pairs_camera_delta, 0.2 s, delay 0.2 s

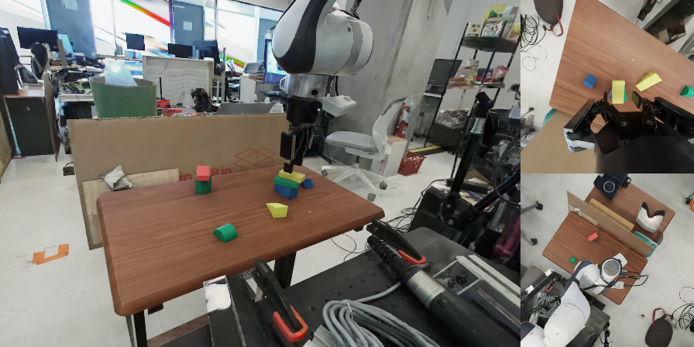R 82 -19 666, -9 91 40, -50 30 -81, 59. Camera 319, 9 -91 -40

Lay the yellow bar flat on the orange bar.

position x=-1 y=+15 z=+7 rotation rx=+0.1 ry=+0.0 rz=-0.1 grip=+1
